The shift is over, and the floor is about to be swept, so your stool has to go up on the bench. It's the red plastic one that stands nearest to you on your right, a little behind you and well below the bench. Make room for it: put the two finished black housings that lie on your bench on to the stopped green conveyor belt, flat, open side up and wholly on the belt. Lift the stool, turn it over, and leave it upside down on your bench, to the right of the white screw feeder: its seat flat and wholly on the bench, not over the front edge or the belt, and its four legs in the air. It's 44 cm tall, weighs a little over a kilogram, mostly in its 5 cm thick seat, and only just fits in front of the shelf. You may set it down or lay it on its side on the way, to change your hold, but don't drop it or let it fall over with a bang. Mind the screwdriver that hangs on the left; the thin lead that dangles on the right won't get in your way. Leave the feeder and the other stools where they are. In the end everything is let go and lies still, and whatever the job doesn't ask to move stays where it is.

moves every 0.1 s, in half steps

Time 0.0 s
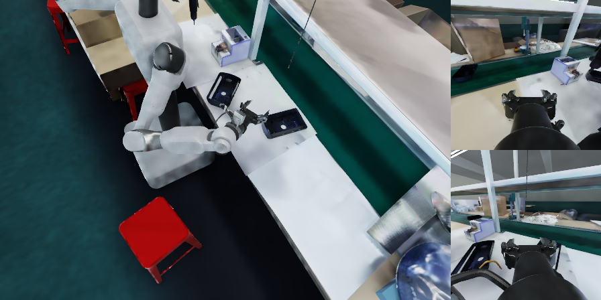C562 R547734427558527577580498440088e419741382 L444736616581558506509498400088e319699547

R526510503499490502460
R554522509499480504460
R569528508501478504466
R567530508497476508485e608458433
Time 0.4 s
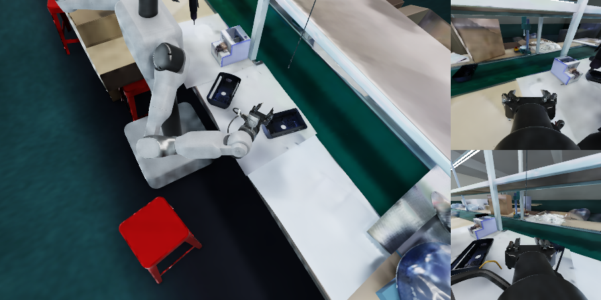C562 R555736429549528583586499449049e431739375 L444736616581558506509498400088e319699547

R567530510495474509495e615440431
R553526507493478506500
R553526507491478507500
R559526513486472508500
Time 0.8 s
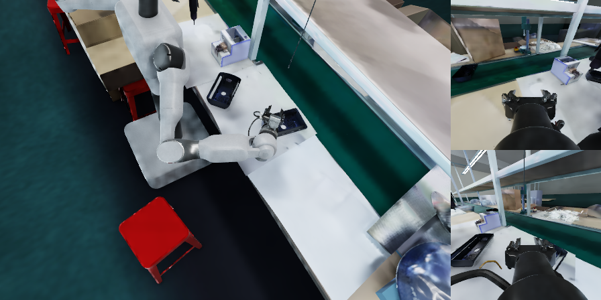C562 R566742432532534588594502465044e452729364 L444736616581558506509498400088e319699547

R558520515481470506500e631398463
R549522512478472507500e623382473
R537524509476472506500
R531522507475472504500
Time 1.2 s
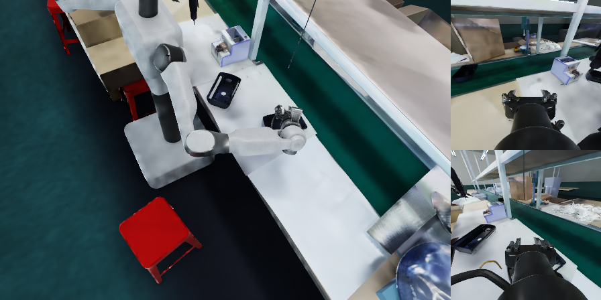C562 R576745436508549587599501490044e480704360 L444736616581558506509498400088e319699547

R525516503473474503500
R519512501472476500500
R508512495468478499500
R500512487467478498500
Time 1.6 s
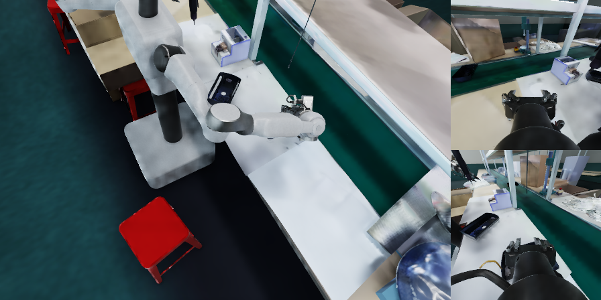C562 R579746437494566575600500507044e496679364 L444736616581558506509498400088e319699547

R487508483469478497500e527450520
R480506473468480495500e508480507
R471498464472486494500
R463492455477488494500
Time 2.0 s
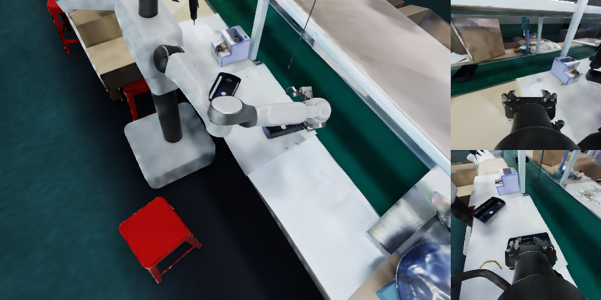C562 R575748429488581557598501519044e497674365 L444736616581558506509498400088e319699547

R466492464485492495500
R477490477493496495500
R479492469493500495500
R476498459494504498500e474392507
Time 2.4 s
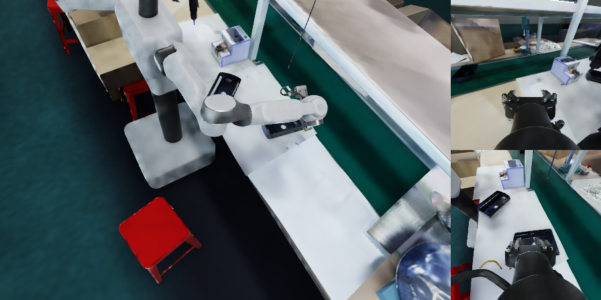C562 R570746423489585552598499522044e492668363 L444736616581558506509498400088e319699547

R478502466496502501500e484426509
R482504479495500502500
R487506484
R491502490
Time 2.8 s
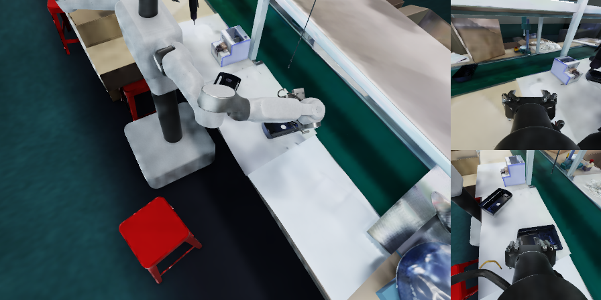C562 R567747419489586550598500521044e490659365 L444736616581558506509498400088e319699547

R493500489498500499500e497460514
R493498491e498454516
R490504488
R489506490497500501500
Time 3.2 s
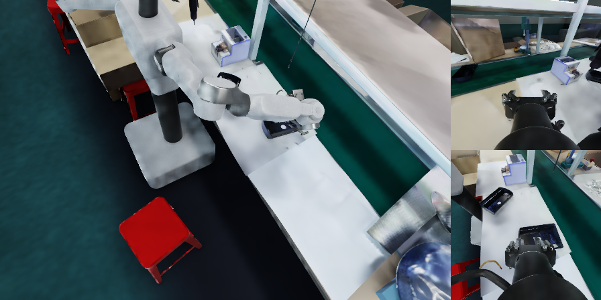C562 R566747417489586549598500521044e490653366 L444736616581558506509498400088e319699547

R494502493
Re501480509
Re501482509
hold
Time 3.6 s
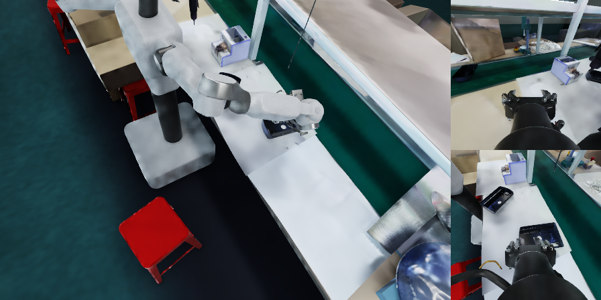C562 R566747416490587549598500521044e490651367 L444736616581558506509498400088e319699547

hold
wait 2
R487526495510496502500
R474552489519490505500
R471564481521492508500
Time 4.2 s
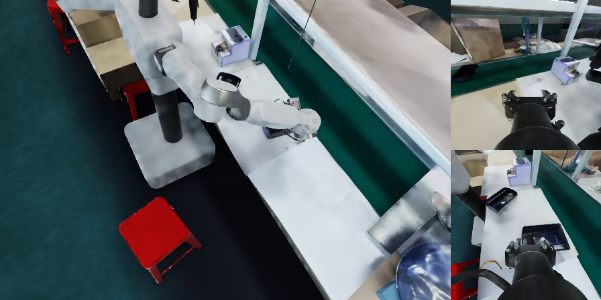C562 R562753415485582556597500526044e490656366 L444736616581558506509498400088e319699547

R479560494518494504500e515540495
R481564506512496502500e516538497
R483554506508498503500
R487546512503498503495
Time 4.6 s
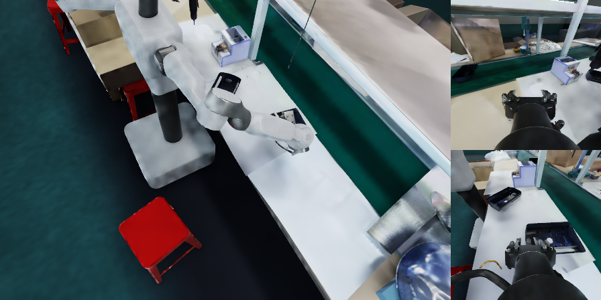C562 R558764417482577562596500529044e493664364 L444736616581558506509498400088e319699547

R495544519500500500495
R496530518500500500460
R495510507499500502460
R498500499499500502471
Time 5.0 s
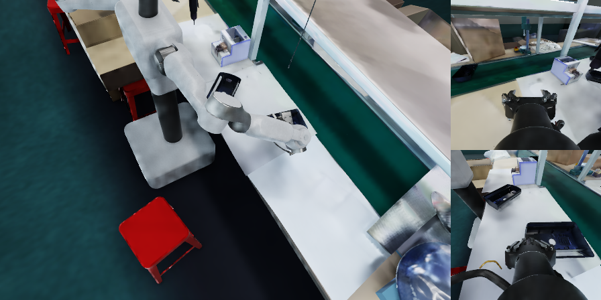C562 R558769419482577561596500529012e493667364 L444736616581558506509498400088e319699547

R498502499500500500488
R501502498500500500489
R501502498500500500489
R504478501
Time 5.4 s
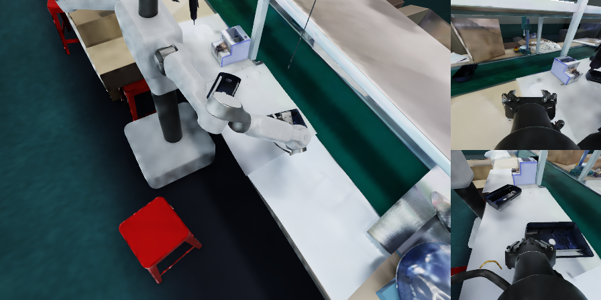C562 R558768419481577562596500529012e493667364 L444736616581558506509498400088e319699547

R507454505
R527442520e504484506
R545448535e514520503
R533470525
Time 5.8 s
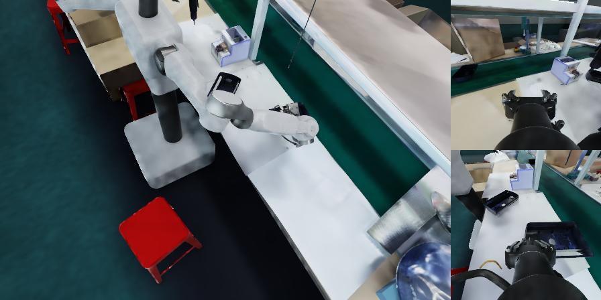C562 R563759423481577561596500529012e494666365 L444736616581558506509498400088e319699547

R512490507
hold
hold
hold
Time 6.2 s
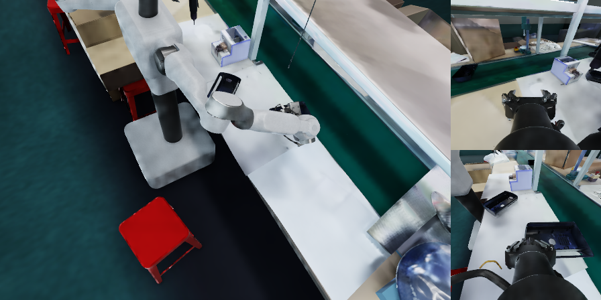C562 R563759424481577561596500529012e495669365 L444736616581558506509498400088e319699547

hold
R525498518500508500490
R550500538500514500490
R559500549503516499490
R541498532504512499490e527486519
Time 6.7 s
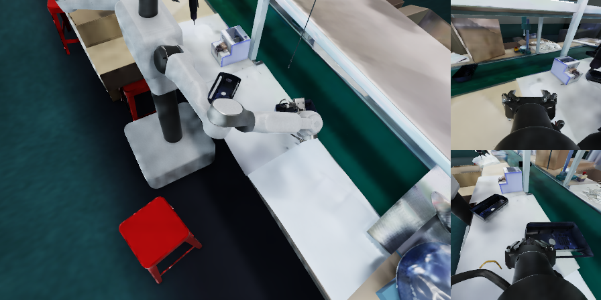C562 R572758431487576564598499520012e497674365 L444736616581558506509498400088e319699547

R537504526497508501490
R547508534497514501490
R557502542498514499490
R535506526499510502490
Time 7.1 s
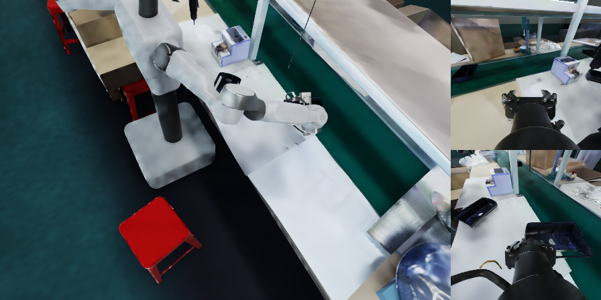C562 R582758438492576564599500512012e506666373 L444736616581558506509498400088e319699547

R537506526499510502490
R551504536500514500490
R559502543498516499490
R537504526497510501490
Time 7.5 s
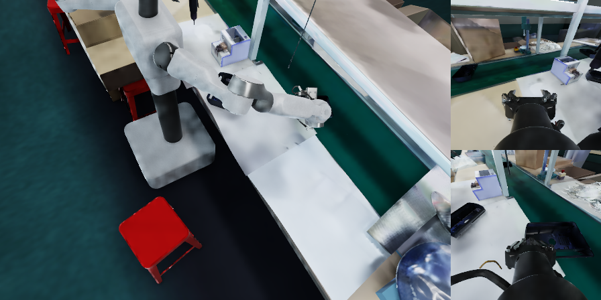C562 R591759445498576565600500503012e512663380 L444736616581558506509498400088e319699547

R537504526497510501490
R551504536500514500490
R558500545500516500490
R539502527500510500490
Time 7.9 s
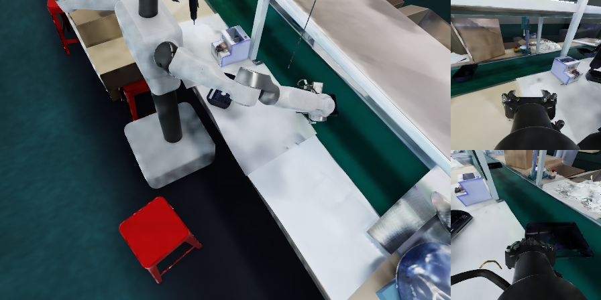C562 R600759453504576564600500494012e518662387 L444736616581558506509498400088e319699547

R539504527498510499490
R552506534500514500490
R558502545500514500490
R540504525498510499490
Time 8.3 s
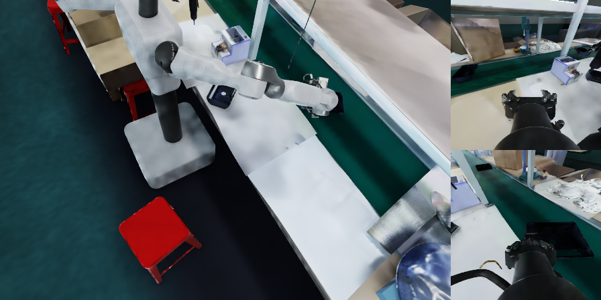C562 R610759460509576564599500485012e524662394 L444736616581558506509498400088e319699547

R540506525498510499490e518514521
R551508536500514500490e522518532
R559506547500516500490
R537504526500510500490
